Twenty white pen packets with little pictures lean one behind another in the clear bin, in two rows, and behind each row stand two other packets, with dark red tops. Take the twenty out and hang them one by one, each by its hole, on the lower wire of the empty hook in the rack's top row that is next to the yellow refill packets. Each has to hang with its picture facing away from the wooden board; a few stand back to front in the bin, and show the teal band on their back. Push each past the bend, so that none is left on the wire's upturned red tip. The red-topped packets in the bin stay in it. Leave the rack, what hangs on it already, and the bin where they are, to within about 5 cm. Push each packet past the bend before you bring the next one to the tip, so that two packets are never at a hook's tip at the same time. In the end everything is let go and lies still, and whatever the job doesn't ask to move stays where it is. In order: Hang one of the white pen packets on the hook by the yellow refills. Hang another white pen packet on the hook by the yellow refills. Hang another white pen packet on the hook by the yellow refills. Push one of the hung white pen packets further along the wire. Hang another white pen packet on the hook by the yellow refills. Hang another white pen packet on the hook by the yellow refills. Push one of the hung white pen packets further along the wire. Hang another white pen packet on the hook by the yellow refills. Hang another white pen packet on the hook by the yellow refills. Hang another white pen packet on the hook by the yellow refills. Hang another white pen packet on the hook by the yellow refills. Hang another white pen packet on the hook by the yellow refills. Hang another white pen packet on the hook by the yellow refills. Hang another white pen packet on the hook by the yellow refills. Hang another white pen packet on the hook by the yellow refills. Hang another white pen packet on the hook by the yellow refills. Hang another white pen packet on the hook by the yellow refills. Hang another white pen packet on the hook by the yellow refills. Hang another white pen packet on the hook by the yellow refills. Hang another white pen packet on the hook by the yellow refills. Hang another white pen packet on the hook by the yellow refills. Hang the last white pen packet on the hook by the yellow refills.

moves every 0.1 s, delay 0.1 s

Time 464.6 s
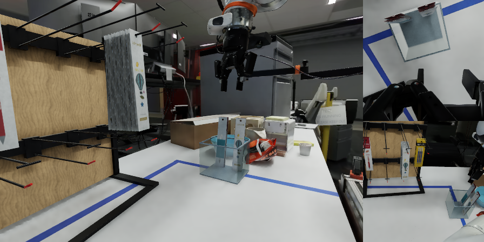C508 R537500397490599491562499422053e629401324

R486523542499484502500
R487525538499485502500e450490525
R488519528500490502500e459492517
R490518521500492502500
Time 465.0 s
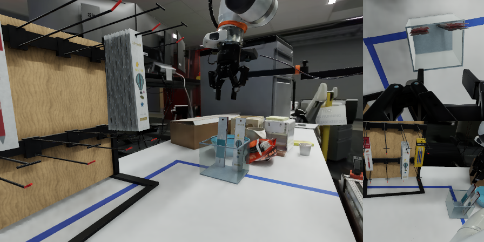C508 R536507408491599487574498433053e618399332

R491517515500494502500
R492518511500495503500
R493516509500497503500
R492513507500497504500
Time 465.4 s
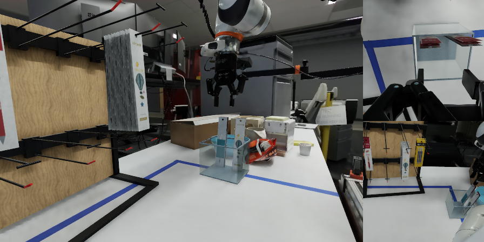C508 R536513412493599487578498438053e611398335

R492511505499498504500
R491509504499498504500
R491508504499499504500
R490508504499499504500
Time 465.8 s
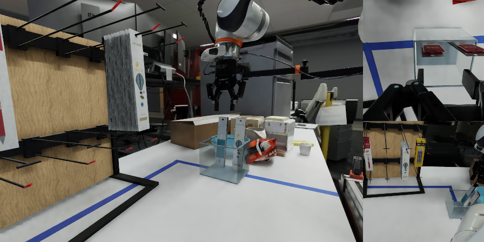C508 R537516413493599487580498440053e609398337

R490508503499499504500
R490505502500500504500
R490503501500500504500
R490501500500501504500
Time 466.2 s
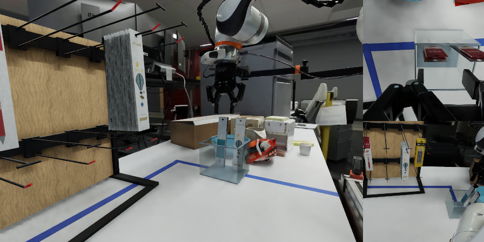C508 R537518414493599486581498441053e608399339

R491501500500501503500
R491500500500501503500
R491500500499501503500
R492500499499501503500
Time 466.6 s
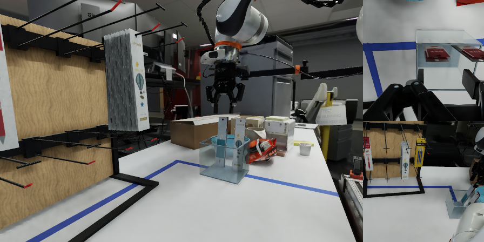C508 R536518414492599486581499441053e608399339

R495500499
R498500500
hold
hold
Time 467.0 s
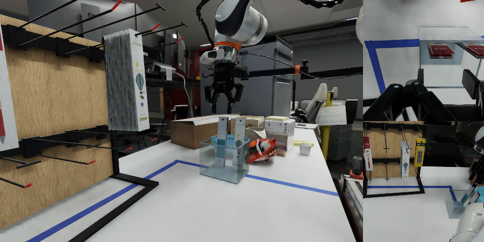C508 R535518414490599486580500440053e608399339

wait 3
R499505500
R500509500
R500512500
R500510499
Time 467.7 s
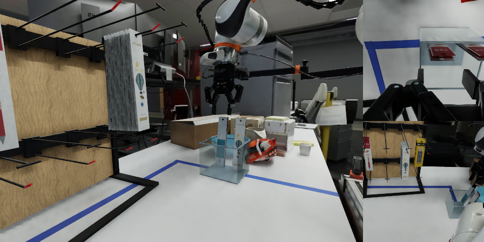C508 R535519415490598486580500440053e607399340

R501510500
R502510501
R503511502
R503511502
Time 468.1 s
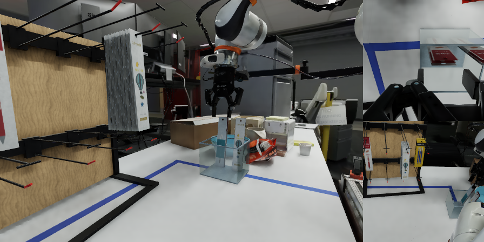C508 R535522415490598486580500440053e607399341

R502510502
R501507501
R501505500
R500503500
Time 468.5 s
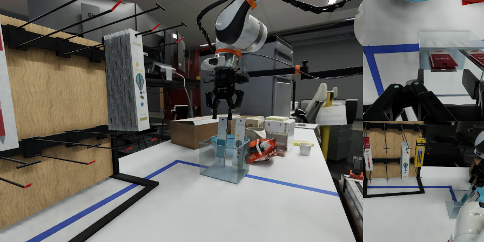C508 R535523416490598485580499440053e606400342

R500503500
R500503500
R500503500
R500503499
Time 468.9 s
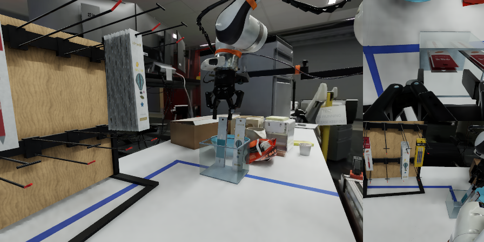C508 R536523416490598486580500441053e607400343

R500502499
hold
hold
hold
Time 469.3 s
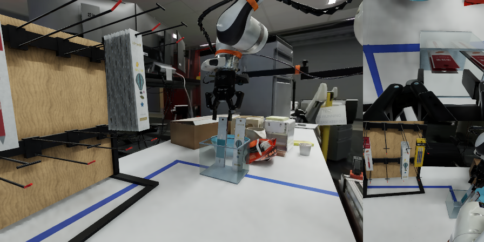C508 R535524416489598486581500441053e608401344

hold
hold
R501500500500500500460
R501500500500500500460
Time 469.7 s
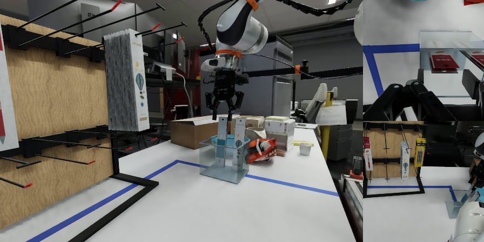C508 R535524416489598486580500440051e608401344

R501500500500500500460
R501500500500500500460
R501500500500500500467
R501500500500500500467
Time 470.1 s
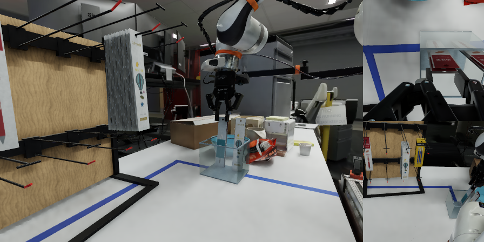C508 R535524416489598486580500440033e608401344

R501500500500500500467
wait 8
R500494499
R500488499
R499474498
R499462497
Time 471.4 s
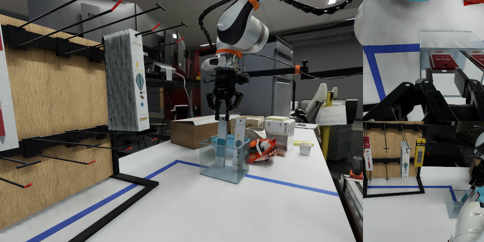C508 R535522416488598487580502440033e609400342

R500446496
R501435497
R501427496498501498490
R500424493497503499490
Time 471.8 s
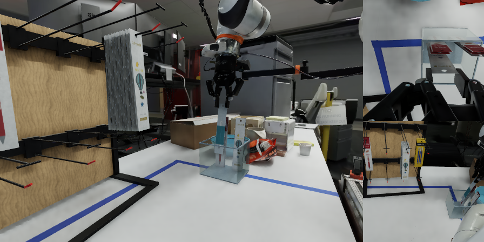C508 R536509416489599488580502440033e612398336

R499431481497510499490
R500438471498517500490
R501452459498521499490
R504463452499522499490
